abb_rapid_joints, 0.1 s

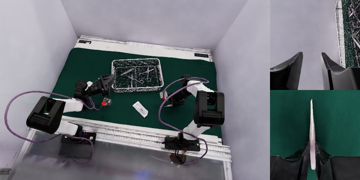R joints -1 94 51 -52 -25 -102, 246 -270 19, -8 41 -91, 98 18 -1, 8. L joints -12 82 18 63 51 90, 320 120 188, 44 -90 -2, -2 1 -100, 33. Camera -159 -41 932, 48 3 -88, 6 -100 0
T_ROB_R: MoveAbsJ [-0.8,94.5,51.0,-51.9,-24.6,-101.9], vmax, fine, tool0;
T_ROB_R: g_MoveTo 8.3;
T_ROB_L: MoveAbsJ [-12.4,82.0,17.7,63.1,51.1,89.8], vmax, fine, tool0;
T_ROB_L: g_MoveTo 33.0;

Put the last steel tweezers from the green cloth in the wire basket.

T_ROB_R: MoveAbsJ [-0.6,91.6,55.2,-59.3,-23.5,-101.6], vmax, fine, tool0;
T_ROB_R: g_MoveTo 0.0;
T_ROB_L: g_MoveTo 34.2;
